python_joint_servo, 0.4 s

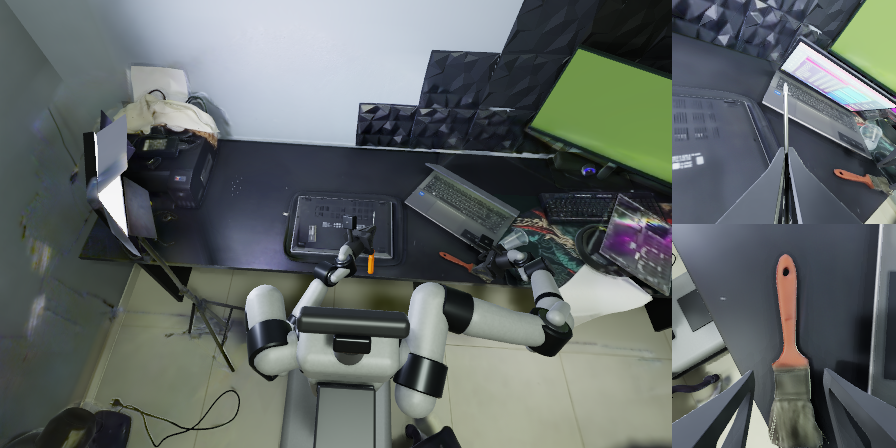R joints -12 81 -26 -81 28 -8 -61, 392 -451 54, 22 49 -84, 88 -47 -4, 54. L joints 20 14 -32 -129 27 26 8, 450 -76 156, 80 -57 -17, -43 -75 51, 3. Camera -170 23 1191, 52 2 -85, 6 -100 1
right.servo_j([-0.216, 1.411, -0.450, -1.408, 0.495, -0.139, -1.061])
right.gripper.move(0.054)
left.servo_j([0.352, 0.236, -0.558, -2.260, 0.473, 0.450, 0.136])
left.gripper.move(0.003)

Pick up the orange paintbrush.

right.servo_j([-0.211, 1.380, -0.433, -1.382, 0.428, -0.158, -1.056])
left.gripper.move(0.000)
